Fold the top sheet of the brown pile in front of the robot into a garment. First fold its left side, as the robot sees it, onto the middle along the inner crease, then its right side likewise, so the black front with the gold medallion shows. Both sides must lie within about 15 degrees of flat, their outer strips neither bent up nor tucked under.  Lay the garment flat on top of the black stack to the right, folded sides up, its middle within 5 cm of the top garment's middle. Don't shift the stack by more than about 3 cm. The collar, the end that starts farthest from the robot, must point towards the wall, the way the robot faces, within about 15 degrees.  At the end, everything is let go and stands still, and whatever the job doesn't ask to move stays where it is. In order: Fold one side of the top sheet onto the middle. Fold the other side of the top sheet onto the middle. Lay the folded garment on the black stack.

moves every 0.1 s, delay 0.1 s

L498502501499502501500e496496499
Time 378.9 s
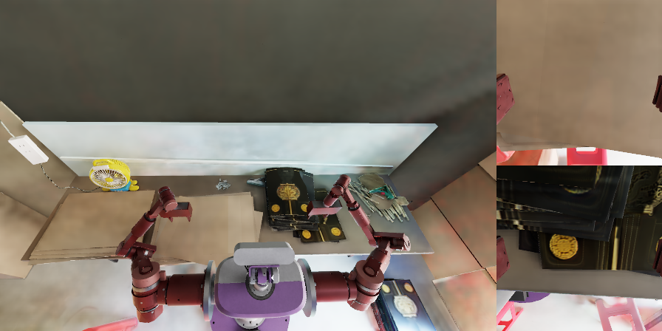C551 R605769371497600501600503509092e669744330 L406768365500600499600500503092e355751318

L492508504498506502500e485485497
L482513507496509503500e473472493
L471519508493510503500e465461488
L461523507492509502500e463456482
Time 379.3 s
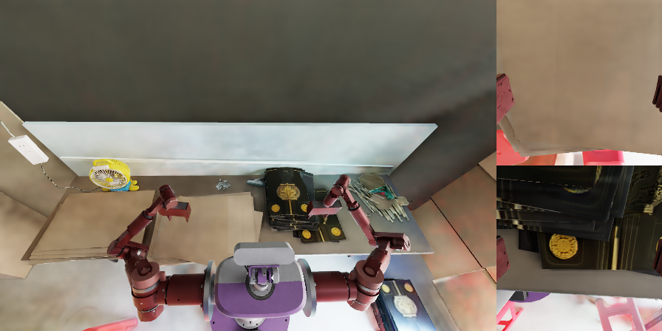C551 R605769371497600501600503508092e669744330 L401771367497600495600503491092e348743315

L454525503493506501500e465457477
L452523500494503500500e471462475
L458518498495500499500e479471478
L474512498497499499500e488483486
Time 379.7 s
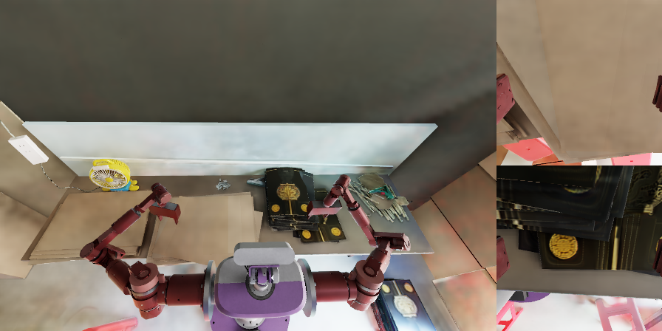C551 R605769371497600501600503508092e669744330 L383781368495599485598502480092e335727307

L490505499e495494494
L498502500
hold
hold
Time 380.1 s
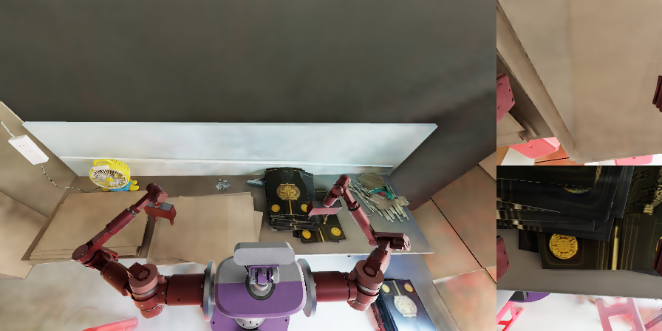C551 R605769371497600501600503508092e669744330 L378783367495599484598501480092e333723304

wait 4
L500501500500500500460
L499502500500500500460
L498502500500500500469
L498502500500500500482
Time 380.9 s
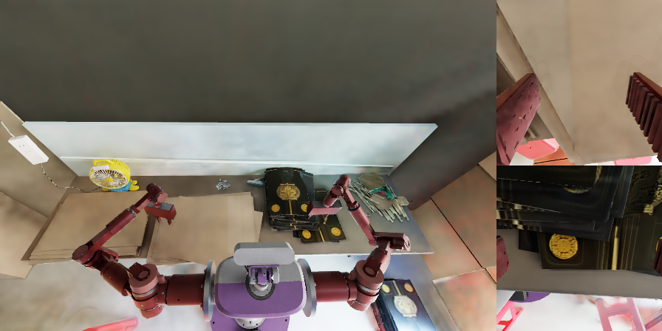C551 R605769371497600501600503508092e669744330 L378783367496599484598501481051e333723304

L499502500500500500493
L499502500
L499501500
L498501500
